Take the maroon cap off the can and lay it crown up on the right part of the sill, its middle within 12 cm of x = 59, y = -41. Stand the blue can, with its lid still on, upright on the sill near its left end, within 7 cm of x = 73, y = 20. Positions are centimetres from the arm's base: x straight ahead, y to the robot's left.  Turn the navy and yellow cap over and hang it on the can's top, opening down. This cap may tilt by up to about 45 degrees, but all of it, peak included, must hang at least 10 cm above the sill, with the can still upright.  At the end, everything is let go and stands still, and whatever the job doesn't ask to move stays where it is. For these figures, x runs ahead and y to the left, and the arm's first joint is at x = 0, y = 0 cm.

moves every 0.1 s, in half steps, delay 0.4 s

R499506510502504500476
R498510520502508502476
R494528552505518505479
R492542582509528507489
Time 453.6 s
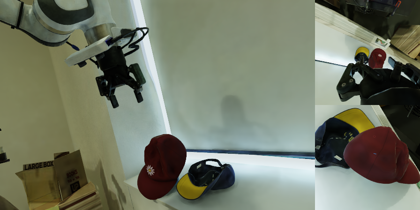C499 R477494377506597522413495549088e385419280

R489560613513538512500
R487572629514546514500
R488578640514550514500
R489580642514552514500
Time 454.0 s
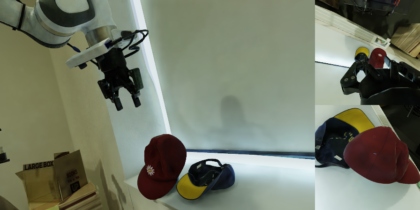C499 R476496381506597523416492554064e387418283

R491580642516552516500
R491578644516552516500
R496570638516550516500
R498564635514548514500
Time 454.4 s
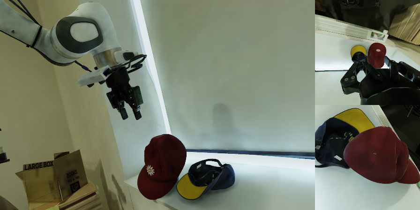C499 R473507400506596528431483571064e393415294

R500552619513542512500
R502544603511536511500
R503530579509526509500
R505518559509520507500
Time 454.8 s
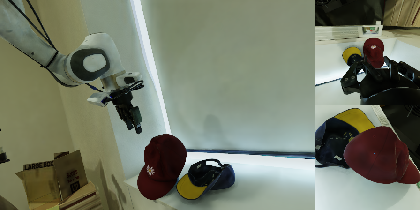C499 R471518418507594533452474583064e401414307

R506506539507514505500
R505498525506508503500
R502494516504506500500
R500492514
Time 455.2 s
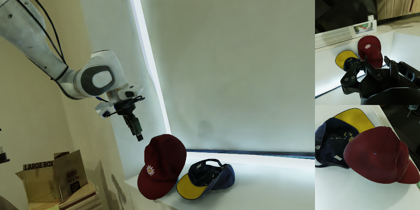C499 R470525430507593535465469588064e406415317

R501494512
R501494512
R501496510
R501498506
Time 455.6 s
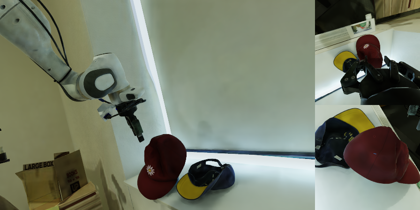C499 R471525431508593536468468589064e408415320

R502500504
hold
hold
hold
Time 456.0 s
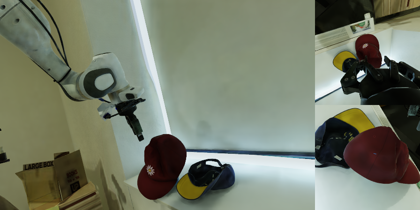C499 R471524433508592537469467589064e408415320

hold
hold
hold
R500506502
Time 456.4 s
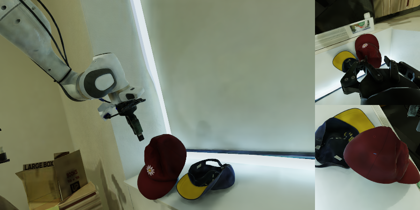C499 R471525433508592537469467589064e408415320

R501512506
R504530515500496498500
R507544523
R512560532498492498500
R516570538498490496500
R520568539498492496500
R522562537498492498500
R520550533498494498500
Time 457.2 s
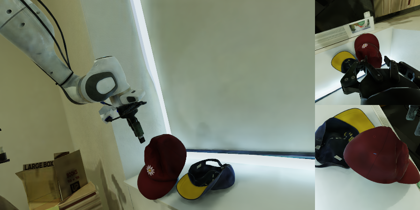C499 R471529435509592537468467589064e410417324

R521540529
R520530522
R516524518
R513516512
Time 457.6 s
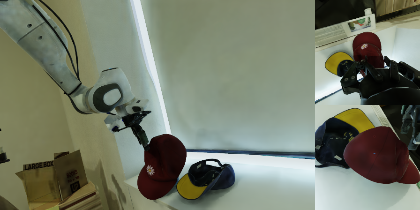C499 R474539440509593536466469589064e415419332

R509510509
R507504505
R506502501
R504500500
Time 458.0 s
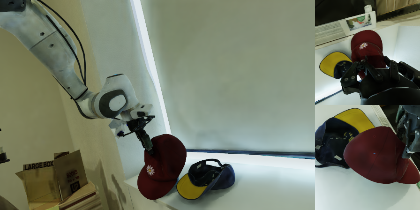C499 R476543443509593536466469589064e418422336

hold
hold
hold
hold
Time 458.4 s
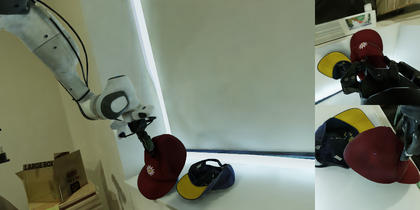C499 R476544443509593536466469589064e419422338

hold
hold
hold
hold
hold
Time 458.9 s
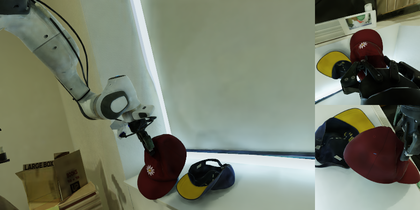C499 R476544443509593536464469588064e419422338

hold
hold
hold
hold
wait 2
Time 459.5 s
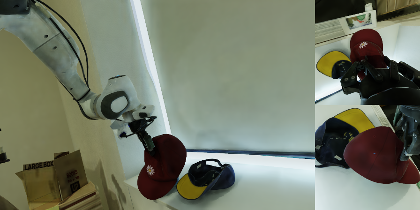C499 R476544443509593537464469588064e419423338

R498500500500500500460
R498500500500500500460
R498500500500500500460
R498500500500500500460
R498502498500500502460
R498502498500500502460
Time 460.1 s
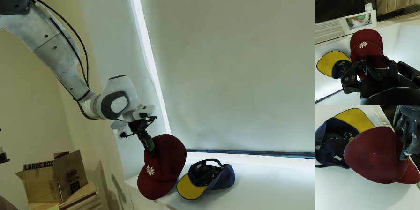C499 R477544443509593537464469588051e419423338

R498502498500500502460
R498502498500500500460
hold
hold
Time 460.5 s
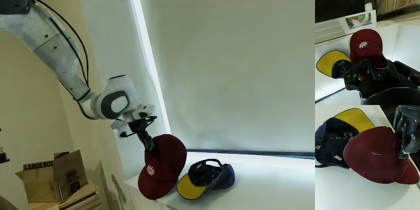C499 R477544443509593537464469588044e419422338

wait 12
R498492498
R498482498
R496454496
R495426495
R493390493498500502490
R491360491496500504490
R494338483485498506490
R499328478477496507490
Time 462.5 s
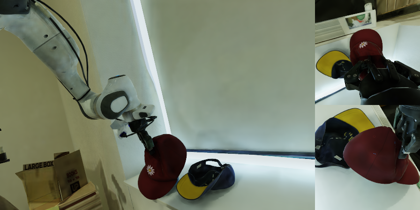C499 R477542444509592537464468588043e418422336

R506330466463492510490
R515336459452490513490
R547368439446490514490
R582400423446492512490
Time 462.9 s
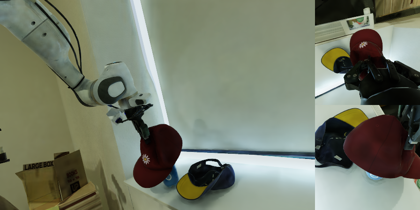C499 R474526443506594534462471588043e414419330

R624458408455494509490
R651504399463494506490
R663534394469494504490
R662544390473494505490
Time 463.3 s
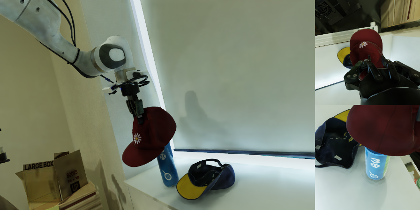C499 R475506434496599512458488590043e414418327

R656538389473494505490
R652530391475494503490
R652526391475494503490
R652524391475494503490
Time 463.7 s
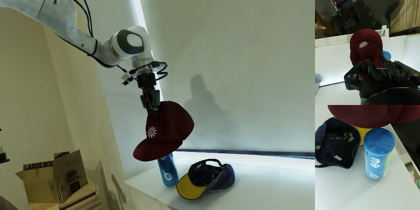C499 R496511418492600497455499589043e422421332

R654526389473494503490
R656526389473494503490
R653532393473494503490
R651536397473496503490
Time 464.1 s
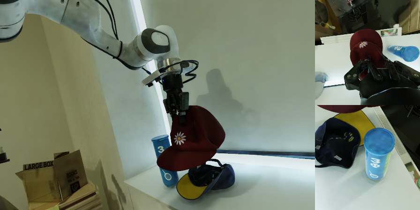C499 R517519401489599489452505588043e432427336

R638554407476496501490
R625568416478496501490
R603584430482498500490
R587594442486498498490
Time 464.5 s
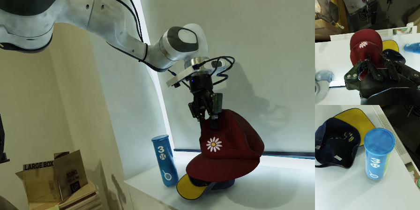C499 R537528384486597480450511586043e444436339

R578600453488498497490
R575602458491498493490
R564584471493498493490
R552564482493498493490
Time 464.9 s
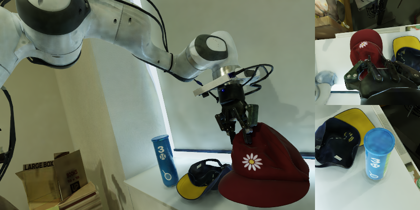C499 R551544372483595474449514585043e456448341

R541534493495498493490
R532514500495498491490
R528500503495498491490
R526502501495498493490
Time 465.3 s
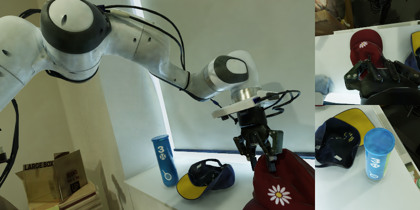C499 R557563367483595472448515584043e462457342

R526502501495498493490
R526502501495498493490
R524502501495500493490
R524502501495500493490
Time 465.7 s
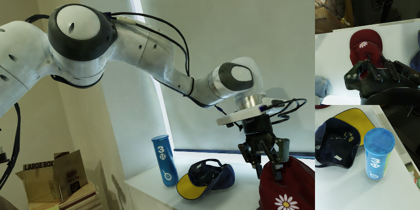C499 R558565367483595472448515584042e464460342

R524502501495500493490
R524502501495500493490
R524502501495500493490
R524502501495500493490
R524502501495500493522
R522502501495500493522
R522502501495500493522
R522500501495500493515
R520494498495500493506
R516488498495500493500
R508490497
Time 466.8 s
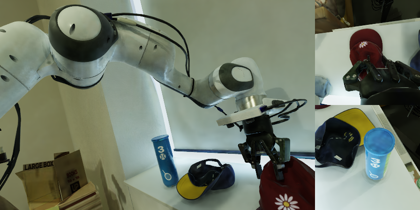C499 R558566367483595472448516584058e464461343

R502490498
R498492500
R498494500
R496494498
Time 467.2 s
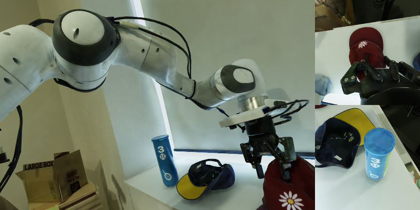C499 R561566367486595471448518583064e465463343

R496496498
R496488498
R494480501
R493456505
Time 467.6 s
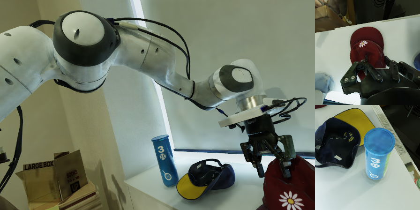C499 R561566367487594470448520583064e465463344

R489432511
R474402517505506507500
R459380521511510509500
R415376534536534520500
R374380548559556531500
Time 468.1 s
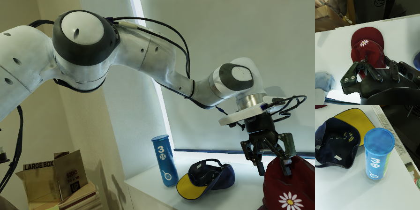C499 R563563368488595470448520583064e464461343

R338410562574576543500
R315436569577586551500
R303468584570594557500
R299494599563598560500
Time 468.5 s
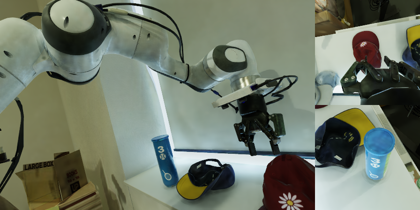C499 R558547373482597483459509591064e461453340

R302510610551600560500
R304516612541602563500
R312514611530604568500
R320508608522606571500
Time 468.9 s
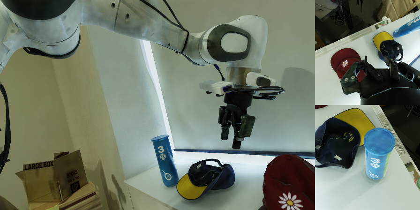C499 R536540385461587531506469595064e454440331

R348504607512600570500
R375504608504594569500
R410502598499578560500
R437502589496566552500
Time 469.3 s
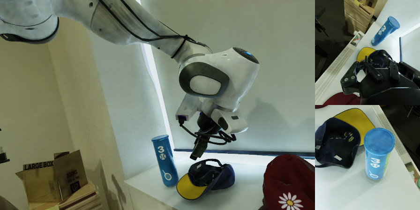C499 R512545405461563567562464570064e446432328

R464496564498550538500
R481492544499538526500
R491488521500524516500
R495486507501514508500
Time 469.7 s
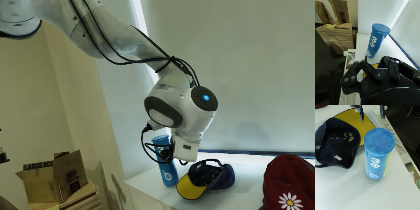C499 R497548422474552581592489537064e440429330

R496486502502510504500
R496486502502508502500
R496486502502506502500
R494486501502506502500
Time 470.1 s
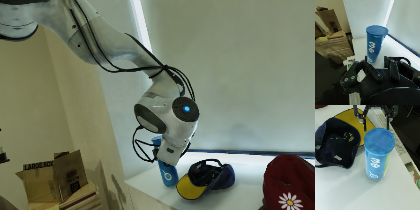C499 R495549427479551584597499525064e439428332

R492486501
R494488499
R496490498
R498494498
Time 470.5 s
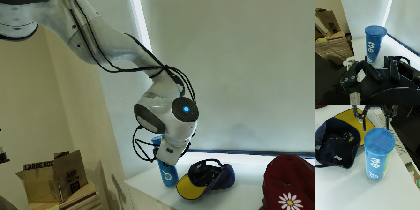C499 R495549427480550584597500523064e438428332

hold
hold
R502504500
R504502500
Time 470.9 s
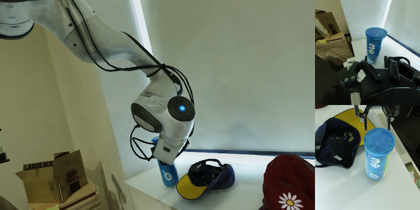C499 R494547427481550585598500521064e437427331

hold
hold
hold
hold
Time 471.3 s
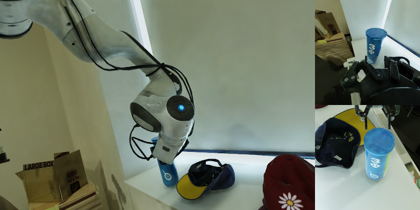C499 R494547427482550585598500521064e437427331

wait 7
R501504508500500500523
R498506514500500500523
R496512532500500500520
R492516547500500500511
R493518562
R492520570
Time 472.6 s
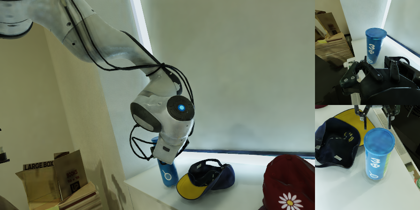C499 R494547427481550585598500521077e437427331

R492518570
R492516566
R493514558
R496510552
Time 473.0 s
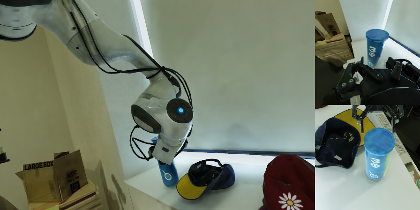C499 R492548434480549585598501522088e438429334

R499508544
R500508538
R501506528
R501506522
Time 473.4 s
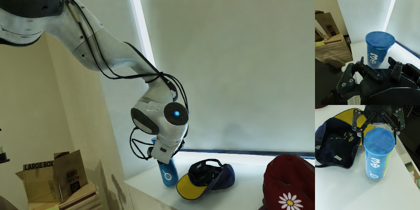C499 R490550442480549585597500523088e440431337

R502506514
R503504510
R503504508
R501504506
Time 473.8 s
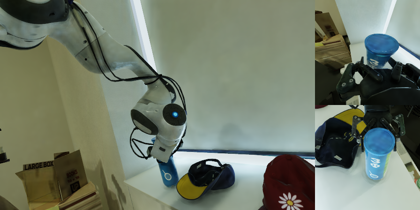C499 R489550446480549585597500523088e440433339

R501504506
R501504506
R499504506
R500502504
hold
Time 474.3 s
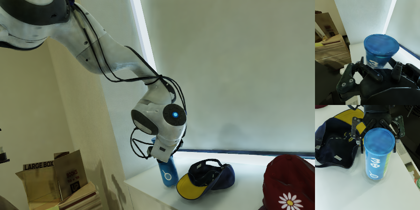C499 R490550447480549585597500522088e440433340

R504500498
R504500496
R502500496
hold
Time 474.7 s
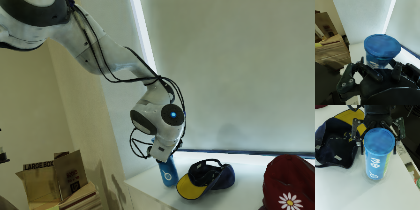C499 R489551448481550585598500522088e440433340

hold
hold
hold
hold
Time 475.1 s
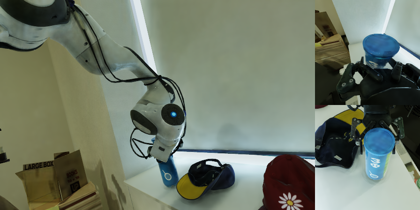C499 R490551448482550585598500521088e440433341

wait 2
R500500500500500500460
R500500500500500500460
R500500500500500500460
R500500500500500500460
R500500500500500500460
R500500500500500500460
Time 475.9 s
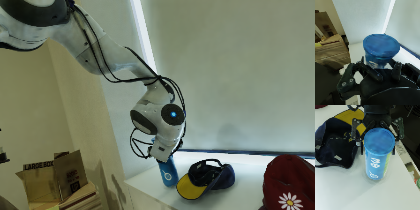C499 R490551448482550585598500521075e440433341

R500500500500500500460
hold
hold
hold
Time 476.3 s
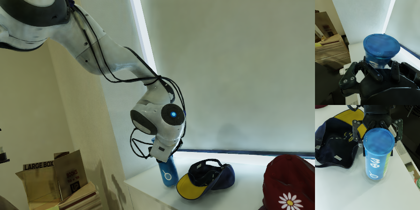C499 R490551448482550585598500521073e440433341

hold
R500494500
R498490500
R493476511
R488464521
R474464549
R463466574
R455472591
R452480601
R456488604
R462494604
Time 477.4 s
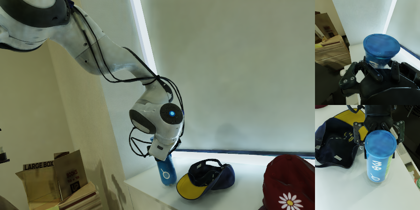C499 R487549452481550585598501522073e439433342

R476508586
R488518567
R501520542
R511518525
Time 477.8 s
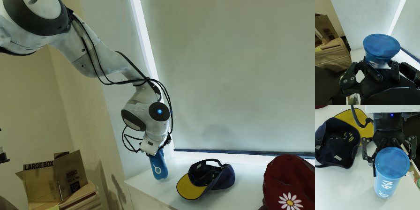C499 R478547466480550584597501523073e436435347

R516510516
R515502512
R511502507
R509502505
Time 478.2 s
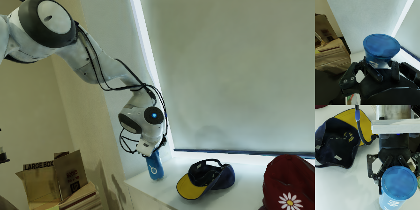C499 R474551473480551584597502522073e436438352

R509502505
R509502505
R508502503
R506502503
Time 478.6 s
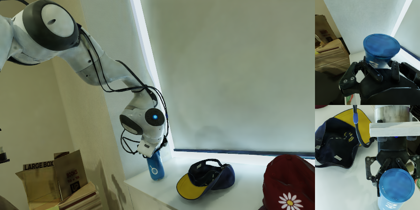C499 R475551474480550584598502522073e437439353

R504502500
R504502498
hold
hold
hold
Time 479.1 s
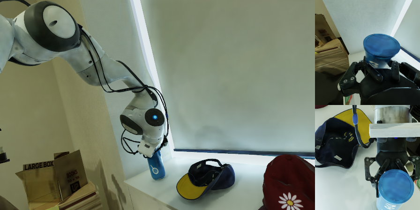C499 R476551475481550585598500521073e437440353

hold
hold
R498500498500500500516
R498500498500500500516
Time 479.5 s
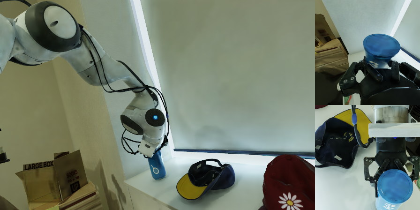C499 R476551475482550585598500521073e438440353

R498500498500500500516
R498500500500498500509
R496496500
R496494502
R496494502
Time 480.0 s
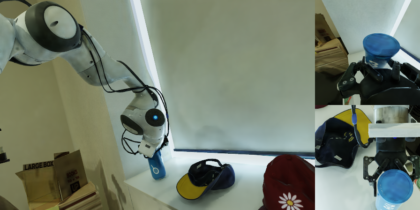C499 R476552475482550585598500521088e438440353

R496494502
R498494502
R496494502
R496494502
R497494492
R500494482
R508490453
R513488425
R519486387501504508500
R525484358500508514500
